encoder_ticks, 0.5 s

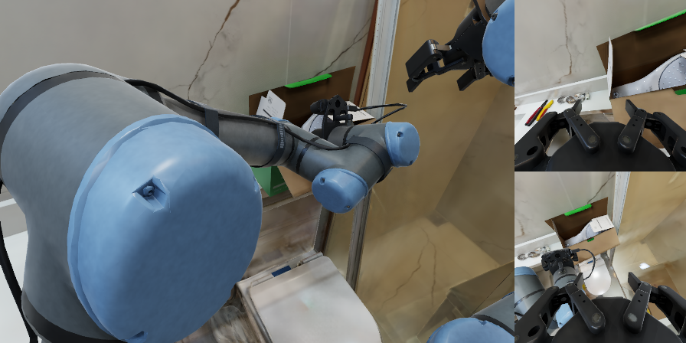R joints -72 -53 -113 -76 83 16, 371 -359 434, 49 2 -87, 0 -100 -3, 87. L joints -139 -119 -94 -50 150 -58, 501 -124 221, 69 52 -50, 38 -85 -35, 87. Camera -123 -1 708, 74 -7 -67, -10 -100 0
1224,1444,766,1186,2991,2228,87,465,696,984,1477,3755,1385,87

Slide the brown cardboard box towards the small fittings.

1224,1444,766,1186,2991,2228,6,485,653,1021,1522,3757,1427,35
